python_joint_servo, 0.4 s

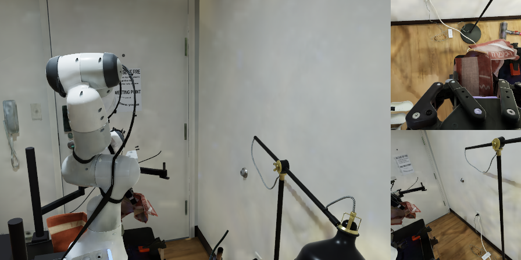R joints 67 -21 11 -173 -41 146 -65, 129 268 150, 42 -10 -90, -8 -99 8, 55. Camera -24 -1216 850, 26 93 -26, 96 -27 0
arm.servo_j([1.176, -0.360, 0.191, -3.018, -0.715, 2.540, -1.130])
arm.gripper.move(0.055)

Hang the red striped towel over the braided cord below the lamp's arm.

arm.servo_j([1.169, -0.275, 0.125, -3.016, -0.712, 2.644, -1.207])
arm.gripper.move(0.015)
